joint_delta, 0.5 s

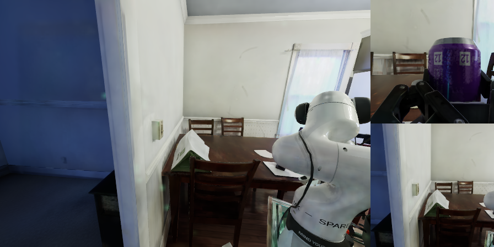R joints -97 57 -13 -114 149 76 16, 703 -74 152, 88 36 29, 38 -93 1, 64. Camera -464 152 570, 80 55 -22, 57 -82 2

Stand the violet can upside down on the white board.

R427615564616524475465460
